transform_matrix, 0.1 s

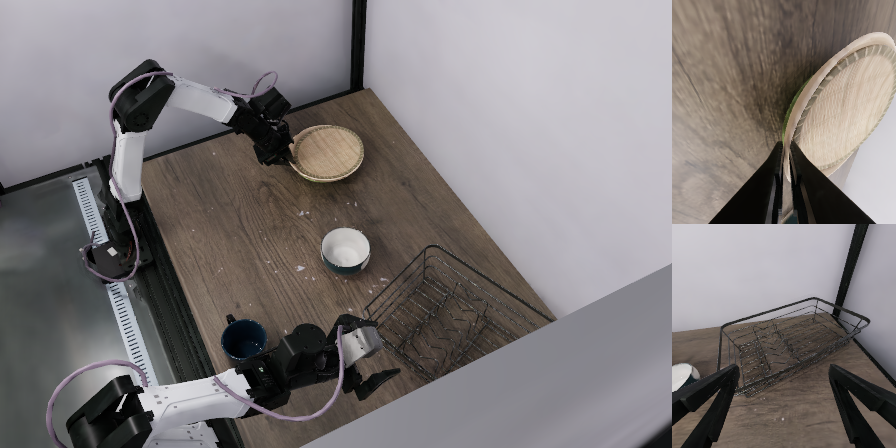R 345 -301 196, 96 -5 -28, -8 -99 -10, 88. L 441 331 44, 48 -9 -87, 86 -12 49, 5. Camera 38 -725 1232, 28 55 -79, 89 -45 0
right matrix: 0.270 -0.084 0.959 0.345 -0.119 -0.991 -0.053 -0.301 0.955 -0.100 -0.278 0.196; gripper: 0.088
left matrix: 0.146 0.864 0.482 0.441 0.989 -0.120 -0.086 0.331 -0.017 0.489 -0.872 0.044; gripper: 0.005

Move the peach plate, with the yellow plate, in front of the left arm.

left matrix: 0.415 0.781 0.466 0.415 0.909 -0.377 -0.179 0.339 0.036 0.498 -0.866 0.118; gripper: 0.000
